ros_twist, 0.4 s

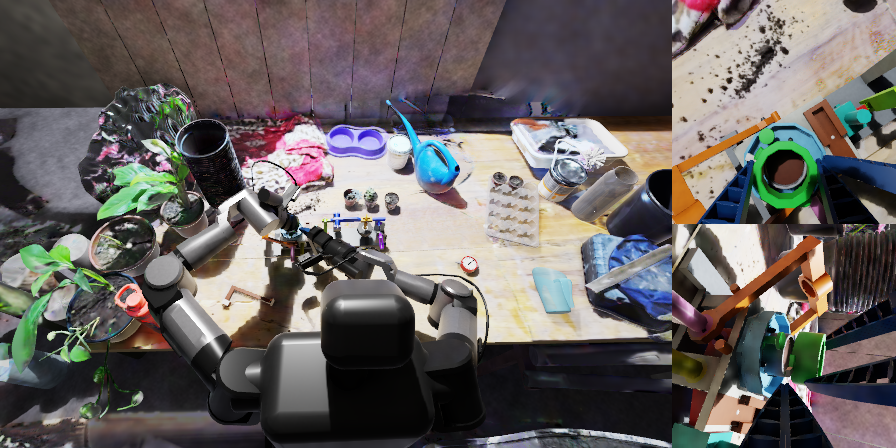R 508 118 107, 65 68 -34, 23 24 94, 0. L 524 159 130, 43 -23 -87, -49 -87 -2, 45. Camera -89 27 1154, 51 -2 -86, -3 -100 1

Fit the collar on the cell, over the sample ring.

right_twist: {linear: {x: 0.000, y: 0.002, z: -0.001}, angular: {x: 0.00, y: 0.00, z: 0.00}}
right_gripper: {position: 0.000}
left_twist: {linear: {x: -0.002, y: 0.001, z: -0.011}, angular: {x: -0.08, y: -0.07, z: -0.02}}
left_gripper: {position: 0.000}
